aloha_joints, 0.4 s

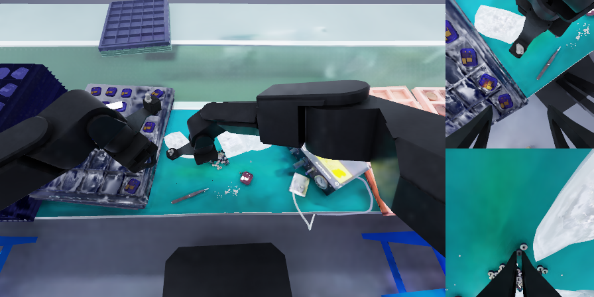R joints -57 -3 100 -50 -45 39 56, 521 62 15, 0 -1 -100, 97 25 0, 5. L joints 33 -48 -54 121 52 18 -88, 444 196 202, 13 -11 -98, -64 -76 0, 63. Torso joints 11. Base. Camera 221 22 603, 50 -3 -87, -5 -100 1
[0.578, -0.843, -0.942, 2.116, 0.908, 0.321, -1.537, 0.63, -1.000, -0.046, 1.753, -0.865, -0.790, 0.673, 0.977, 0.05, 0.011, 0.000, 0.000, 0.000]

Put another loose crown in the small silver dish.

[0.578, -0.843, -0.942, 2.116, 0.908, 0.321, -1.537, 0.63, -1.017, -0.040, 1.741, -0.936, -0.829, 0.668, 1.032, 0.02, 0.011, 0.000, 0.000, 0.001]
